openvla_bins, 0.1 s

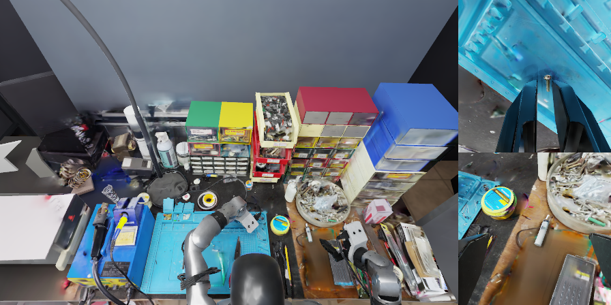R 340 277 781, -34 -18 92, 93 -23 30, 82. L 36 274 981, 3 53 85, -73 59 -35, 11. Camera 935, 0 -65 -76

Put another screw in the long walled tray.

128 128 128 128 128 128 255 128 128 128 128 128 128 36
